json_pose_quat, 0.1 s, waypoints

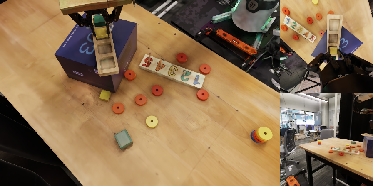R 646 -167 152, 0 1 -100, 88 -48 -1, 31. Camera 830 208 556, -30 -35 -89, -75 66 0
{"arm": {"position": [0.646, -0.167, 0.152], "rotation": [0.004, -0.860, -0.511, 0.000], "gripper": 0.031}}

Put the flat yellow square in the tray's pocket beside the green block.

{"arm": {"position": [0.646, -0.168, 0.149], "rotation": [0.004, -0.859, -0.512, -0.003], "gripper": 0.000}}
